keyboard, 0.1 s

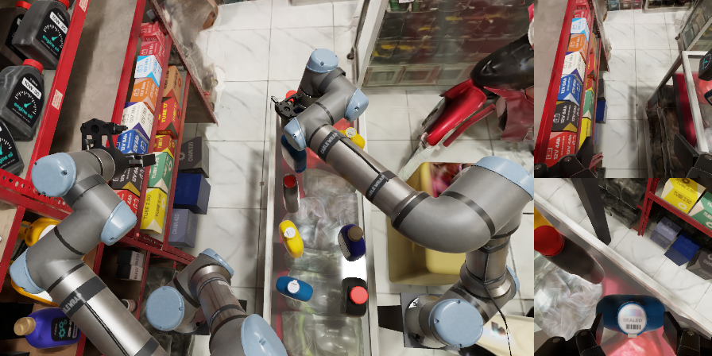R -15 1034 526, -28 94 -20, -59 0 81, 68. L -426 811 370, 3 87 49, 100 -1 -3, 88. Camera 1246, -9 93 35, 100 10 0

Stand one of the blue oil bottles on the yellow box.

R> a1 f1 x1
